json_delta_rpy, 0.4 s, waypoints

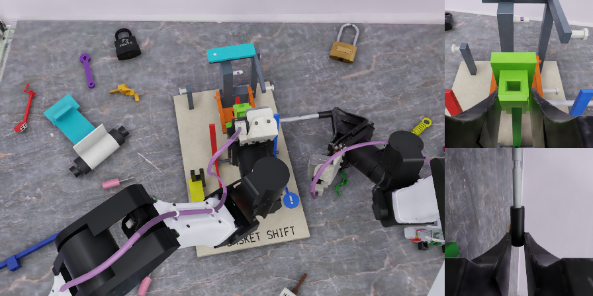R 447 -216 74, 75 63 -23, 26 4 97, 13. L 408 -25 125, 98 17 -4, 17 -99 1, 28. Camera 5 6 868, 42 1 -91, 0 -100 -1

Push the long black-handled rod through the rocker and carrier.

{"right": {"position": {"x": 0.5, "y": -0.6, "z": -2.4}, "rotation": {"roll": 0.3, "pitch": 0.1, "yaw": 0.0}, "grip": 0.00}, "left": {"rotation": {"roll": 0.2, "pitch": -0.1, "yaw": 0.4}, "grip": 0.00}}
